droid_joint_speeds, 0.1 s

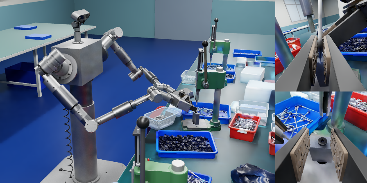R joints 139 -99 -98 -74 30 49 -6, 722 17 132, 67 57 -47, 65 -76 0, 24. L joints 58 87 -52 -81 -50 -7 26, 694 63 143, 64 -77 3, -75 -63 -22, 6. Torso joints 142. Base. Camera 957 -1723 863, -29 89 -34, 95 31 0

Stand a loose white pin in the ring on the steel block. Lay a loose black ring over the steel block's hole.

[-0.37, 0.04, -0.07, -0.22, 0.11, -0.53, -0.13, 0.69, -0.04, 0.00, 0.00, 0.01, 0.00, 0.00, 0.00, 0.97, 0.000, 0.000, 0.000, 0.00]
